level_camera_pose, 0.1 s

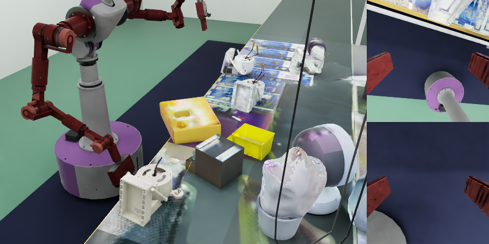R -280 1231 1453, 30 95 -12, -35 -1 -94, 92. L 132 604 2243, 18 96 -20, -15 -17 -97, 92. Base. Camera 849, 0 50 87, 100 0 0
R430808613530595488465499406092 L533651811518596480485483403092 B500500500

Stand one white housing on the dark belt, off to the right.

B501500498
